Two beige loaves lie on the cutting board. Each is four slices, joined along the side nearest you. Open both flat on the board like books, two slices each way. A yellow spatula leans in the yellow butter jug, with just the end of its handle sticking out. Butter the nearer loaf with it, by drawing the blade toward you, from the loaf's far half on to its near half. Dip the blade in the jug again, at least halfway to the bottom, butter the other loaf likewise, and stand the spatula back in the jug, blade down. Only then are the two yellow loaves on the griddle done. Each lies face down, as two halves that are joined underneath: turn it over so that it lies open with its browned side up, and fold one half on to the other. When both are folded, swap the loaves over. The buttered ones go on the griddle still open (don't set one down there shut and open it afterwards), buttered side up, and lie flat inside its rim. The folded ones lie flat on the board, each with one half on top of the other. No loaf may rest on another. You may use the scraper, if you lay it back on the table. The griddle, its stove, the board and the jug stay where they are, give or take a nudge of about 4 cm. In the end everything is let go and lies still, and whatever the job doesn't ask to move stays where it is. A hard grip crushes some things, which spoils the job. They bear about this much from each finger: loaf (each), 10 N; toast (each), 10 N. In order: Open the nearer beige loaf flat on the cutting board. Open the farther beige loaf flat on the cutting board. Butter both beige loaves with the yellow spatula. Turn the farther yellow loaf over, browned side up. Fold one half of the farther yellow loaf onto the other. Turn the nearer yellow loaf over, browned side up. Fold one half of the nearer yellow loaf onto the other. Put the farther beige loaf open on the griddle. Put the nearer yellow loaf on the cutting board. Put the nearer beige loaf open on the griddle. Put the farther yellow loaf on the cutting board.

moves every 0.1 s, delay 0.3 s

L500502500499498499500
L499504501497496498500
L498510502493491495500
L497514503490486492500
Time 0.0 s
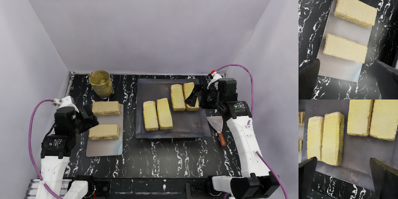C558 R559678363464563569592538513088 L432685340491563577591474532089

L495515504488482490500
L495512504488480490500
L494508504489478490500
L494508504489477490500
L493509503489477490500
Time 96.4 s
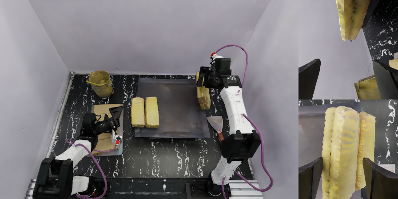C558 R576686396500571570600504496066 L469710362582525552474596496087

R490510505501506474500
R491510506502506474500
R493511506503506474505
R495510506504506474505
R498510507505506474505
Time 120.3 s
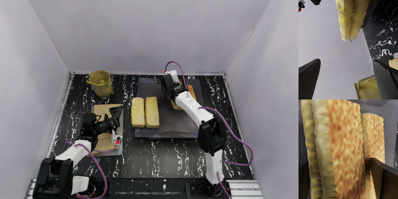C558 R549715398535565567589455498088 L469710362582525552474596496087

R479495493497499506500
R478495494497498506500
R475496494498498506500
R475496494498498505500
R475496494498498505500
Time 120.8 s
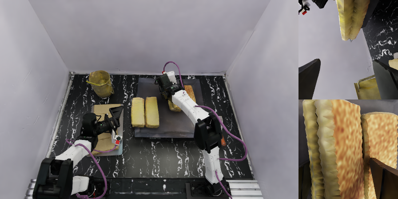C558 R546718398535569564591458496088 L469710362582525552474596496087

R478496494498498505500
R483497493497498504500
R485498492497498504500
R486498493497497503500
R486497493498497504500
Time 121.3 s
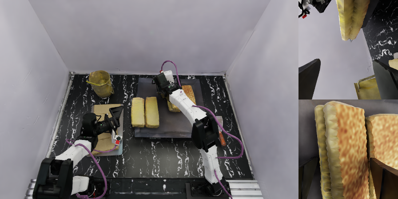C558 R542717398534569564591459496088 L469710362582525552474596496087

R486497493498497504500
R486497494498497504500
R489497496499498503500
R493498498
R498501499
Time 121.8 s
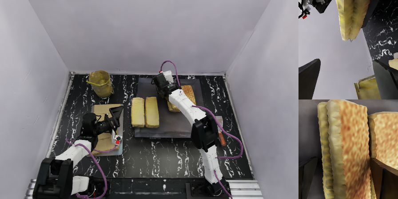C558 R541717397533570563592460497088 L469710362582525552474596496087

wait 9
R505501499
R509500499499500498500
R520500499499500496500
R529498498499499494500
R540497498499500491500
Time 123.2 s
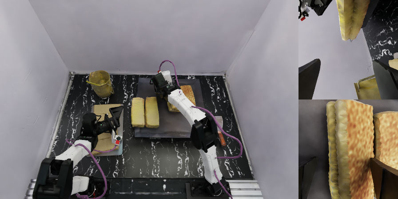C558 R539717396530571564593462499088 L469710362582525552474596496087

R548495499499501490500
R500500500500500500500
R500500500
R497500500
hold
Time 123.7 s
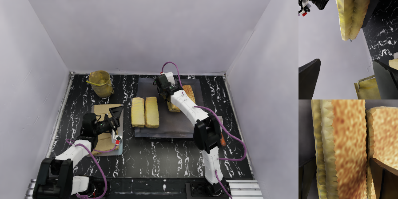C558 R544718395532571562591460500088 L469710362582525552474596496087

R499497501500500497500
R498495502500501495500
R495491503501501490500
R493486503502501485500
R497482502503501481500
R503480501503502479500
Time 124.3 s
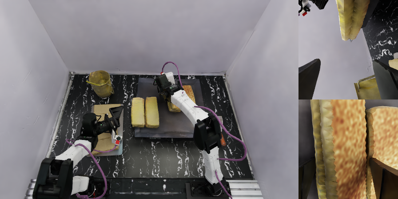C558 R543718396532572562591459500088 L469710362582525552474596496087

R518483499502502481500
R530485499501503484500
R538488499501502487500
R541489499501501489500
R545484501503501492500
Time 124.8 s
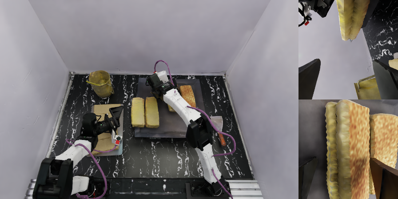C558 R540715396541566563585447500088 L469710362582525552474596496087

R548484503503502494500
R547484504503502495500
R548484504503501495500
R548484502502501495500
R551485501501501494500
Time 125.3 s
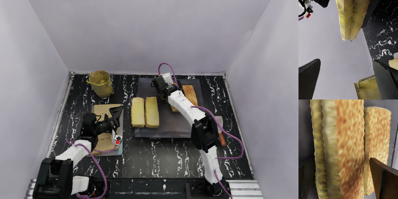C558 R548716395544564562582443501088 L469710362582525552474596496087

R557485500500503492500
R562486499499504490500
R562487498498506488500
R563488497498507487500
R558489496497508486500
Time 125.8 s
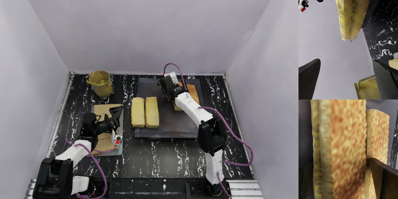C558 R553715396536565567586449503089 L469710362582525552474596496087

R550491493496508487500
R538489492495508491500
R527487491495508495500
R528475492496508502500
R530468493496508508500
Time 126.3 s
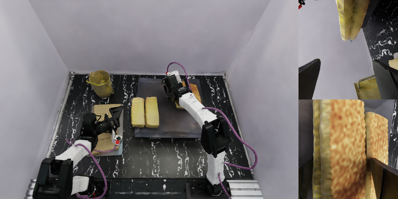C558 R555714398534564569587451503089 L469710362582525552474596496087

R532461495497507513500
R533453496498506517500
R530459495500505511500
R526468493500504505500
R520477492501503500500
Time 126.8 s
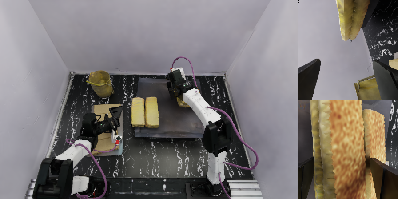C558 R557709397528571564592462502089 L469710362582525552474596496087

R516484493500503498500
R516485495501503497500
R516483496502503497500
R516484497502503497500
R515485498503503497500
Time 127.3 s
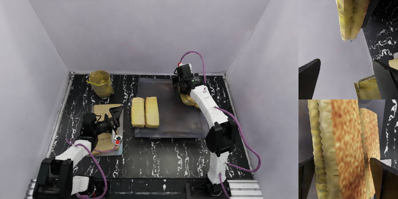C558 R560704396522575562596471501089 L469710362582525552474596496087

R512489500502502497500
R508495500501501497500
R502502501500500497500
R499505501
R498506501
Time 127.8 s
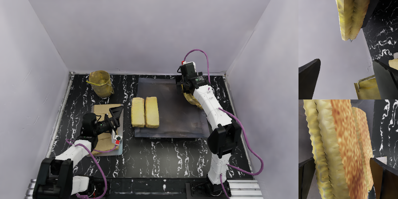C558 R564698396524573564596471498089 L469710362582525552474596496087

R497506500
R497506500
R496506500
R495506500
R496506500
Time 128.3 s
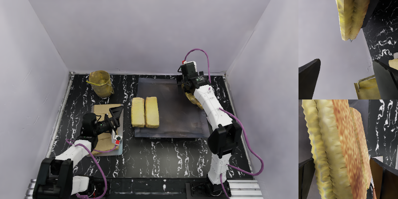C558 R566698396526572564595468497089 L469710362582525552474596496087

R495505501
R495504501
R495502502
R496502502
R497502502
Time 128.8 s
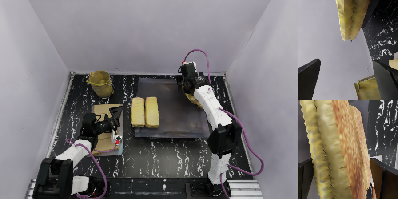C558 R566699395527573563595468497088 L469710362582525552474596496087

R497502502
R497502502
R497502502
R498502502
R498502501
R498502501
R498501501
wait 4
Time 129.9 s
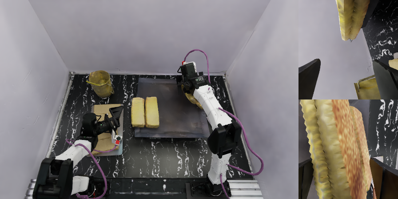C558 R565699396526573563595468498088 L469710362582525552474596496087

R501498500
R501498500
R500497500500499498500
R499497500499498496500
R497496501498495491495
R496494503497493486495
R496491503497491481494
R498488502497490478494
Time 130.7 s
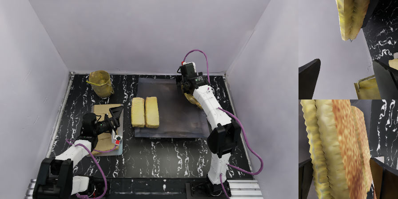C558 R565700396526573563595468499088 L469710362582525552474596496087

R499487501497489477494
R501485501497489476494
R502485502497491478494
R503485501497492481494
R503488500498495486494
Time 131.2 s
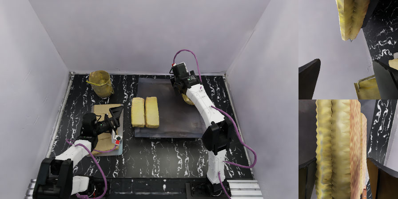C558 R560700398532571563585450513077 L469710362582525552474596496087

R504491498500497490494
R504491497500499493494
R505492498501500495494
R505493498501500496494
R505493498501501496494
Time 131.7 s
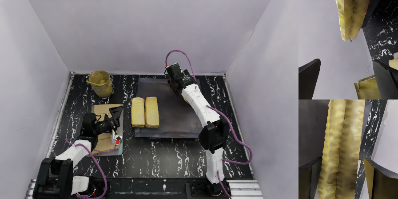C558 R559699398536568564577440521068 L469710362582525552474596496087

R505493498501501496494
R505493498501501496494
R505494498500501496494
R504494498500500497494
R503495498500500498494
